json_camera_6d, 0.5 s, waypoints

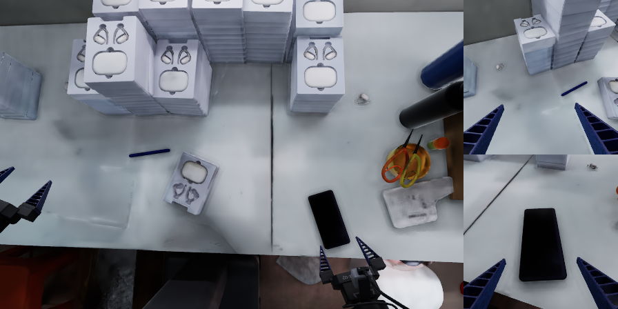R 310 258 771, -17 -74 65, 96 -27 -6, 103. L -486 54 644, 31 -71 63, 94 31 -11, 103. Camera 868, -9 -12 -99
{"right": {"position": [0.310, 0.258, 0.771], "rotation": [-0.220, -0.611, -0.761, 0.960, -0.273, -0.058], "gripper": 0.103}, "left": {"position": [-0.486, 0.054, 0.644], "rotation": [0.114, -0.631, -0.767, 0.944, 0.308, -0.114], "gripper": 0.103}}

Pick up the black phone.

{"right": {"position": [0.314, 0.256, 0.807], "rotation": [-0.226, -0.606, -0.762, 0.954, -0.296, -0.048], "gripper": 0.103}, "left": {"position": [-0.486, 0.054, 0.644], "rotation": [0.114, -0.631, -0.767, 0.944, 0.308, -0.114], "gripper": 0.103}}
